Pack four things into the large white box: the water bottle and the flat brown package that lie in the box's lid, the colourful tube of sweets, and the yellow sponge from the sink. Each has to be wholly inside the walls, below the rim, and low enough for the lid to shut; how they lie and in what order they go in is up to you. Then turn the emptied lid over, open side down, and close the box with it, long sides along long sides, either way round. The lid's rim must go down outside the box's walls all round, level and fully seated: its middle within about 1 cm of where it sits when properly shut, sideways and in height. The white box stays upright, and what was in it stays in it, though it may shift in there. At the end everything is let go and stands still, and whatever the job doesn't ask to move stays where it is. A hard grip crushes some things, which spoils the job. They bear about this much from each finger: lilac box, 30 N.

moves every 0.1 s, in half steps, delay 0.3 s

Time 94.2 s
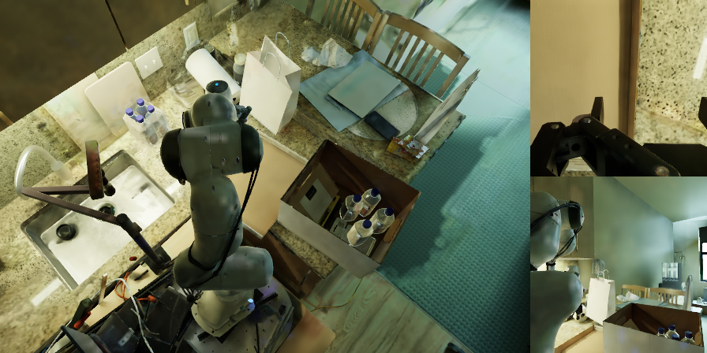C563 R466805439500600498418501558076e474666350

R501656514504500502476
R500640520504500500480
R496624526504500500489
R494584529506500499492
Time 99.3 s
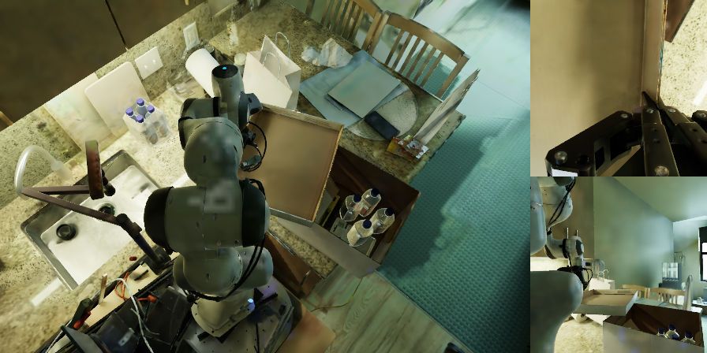C563 R482762410505600494405506531003e477649302

R547486418508458503496
R543486422510458503496
R545486420510458503496
R545486420510456503496
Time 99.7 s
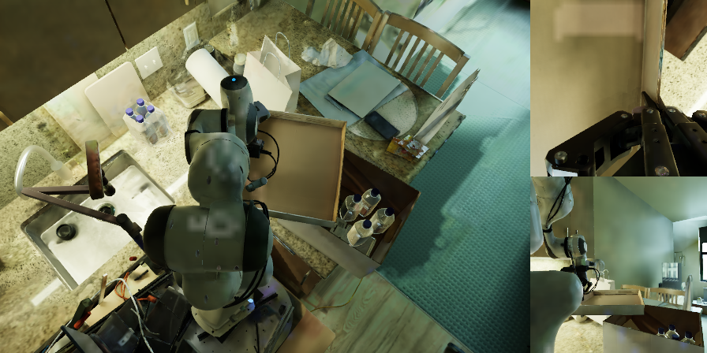C563 R490762399505600494401506514003e478650292

R542488424508458503496
R541488422508458505496
R543488420508456505496
R539488422506458503496
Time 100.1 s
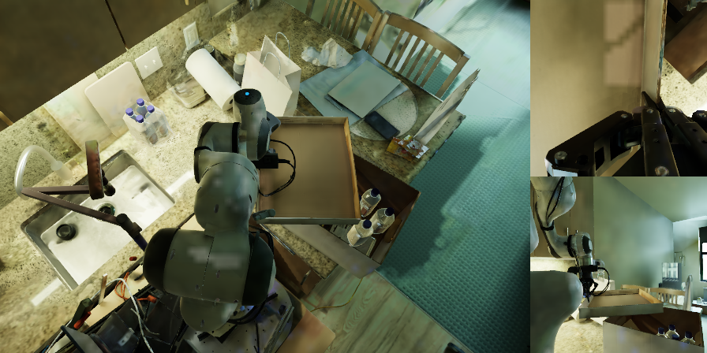C563 R500762389506600496400506496003e479652281

R541486420506458503496
R541486420506456503496
R540486426506458503496
R544488428506458503496e499558396
